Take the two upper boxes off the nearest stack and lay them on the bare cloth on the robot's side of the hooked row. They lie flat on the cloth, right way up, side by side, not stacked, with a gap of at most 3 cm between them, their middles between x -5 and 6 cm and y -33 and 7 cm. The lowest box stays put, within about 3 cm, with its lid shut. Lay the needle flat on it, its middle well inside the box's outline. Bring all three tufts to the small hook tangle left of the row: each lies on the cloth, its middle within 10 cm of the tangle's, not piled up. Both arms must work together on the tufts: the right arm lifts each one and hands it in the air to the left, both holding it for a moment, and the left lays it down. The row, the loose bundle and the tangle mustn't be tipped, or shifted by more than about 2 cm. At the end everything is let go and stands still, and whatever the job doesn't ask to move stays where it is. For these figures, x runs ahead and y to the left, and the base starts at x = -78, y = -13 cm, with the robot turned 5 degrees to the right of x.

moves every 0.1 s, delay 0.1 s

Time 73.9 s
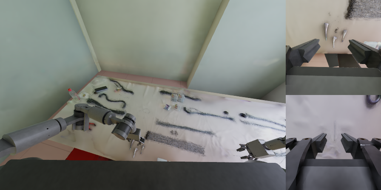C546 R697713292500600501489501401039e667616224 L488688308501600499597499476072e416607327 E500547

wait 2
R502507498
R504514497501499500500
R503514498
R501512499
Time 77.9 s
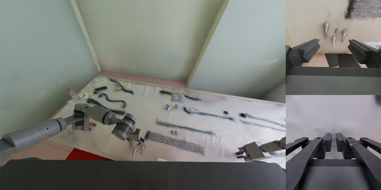C546 R698721291500600501490501401012e665618225 L487688308500600499597499476072e416607327 E500547

R500501500
R500500500
R500500500
R500500499
R500498500
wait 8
R500500499
hold
hold
hold
hold
R500500500500500500493
R500500500500500500493
hold
hold
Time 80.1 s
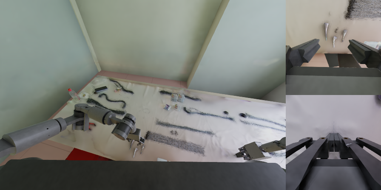C546 R698721291500600501490501401001e665618225 L487688308500600499597499476072e416607327 E500547

R500500500500500500505
R500500500500500500505
R500499500500500500505
R500499500500500500505
R500500500500500500505
R500500500500500500505
R500499501500500500505
R500496499500500500505
R501493498500500500505
R502495495500500500505
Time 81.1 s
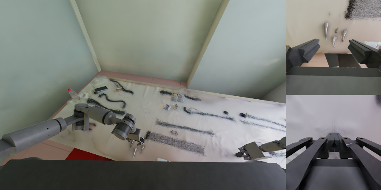C546 R698721292500600502490502401001e665618225 L487688308500600499597499476072e416607327 E500547

R503497491500500500505
R503498492500500500505
R502499494500500500505
R501499497500500500505
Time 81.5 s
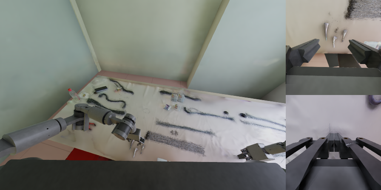C546 R699720288500600501490501401001e665617222 L487688308500600499597499476072e416607327 E500547

R500500499500500500505
R500500500500500500505
R500499500500500500505
R500494500500500500505
R500489500500500500505
R498485504500500500521
